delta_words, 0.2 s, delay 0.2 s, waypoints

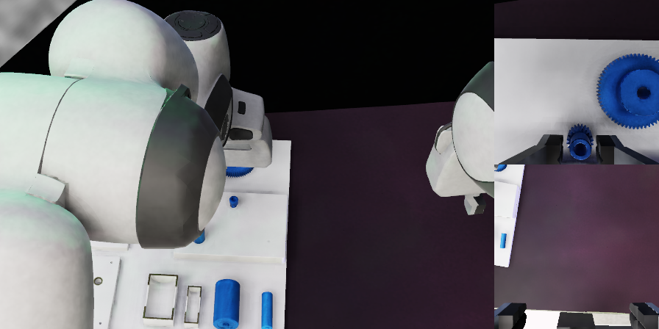R 272 665 478, 1 100 -3, 99 0 12, 78. L -66 937 720, 0 100 -1, 100 0 -5, 25. Camera 968, 0 79 62, 100 0 0

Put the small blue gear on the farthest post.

L away 1 tipaway 1 close 25
